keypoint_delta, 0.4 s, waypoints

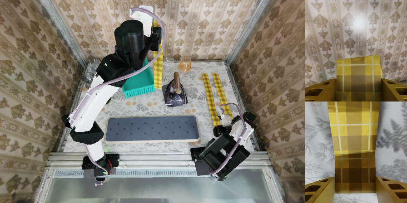R 381 831 260, -5 97 22, 100 4 5, 44. L -17 307 488, 24 3 97, 97 -1 -24, 44. Camera 852, -2 87 50, 100 3 0

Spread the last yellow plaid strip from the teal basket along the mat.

R501500501491503495525499494 L500499500458503511543502490
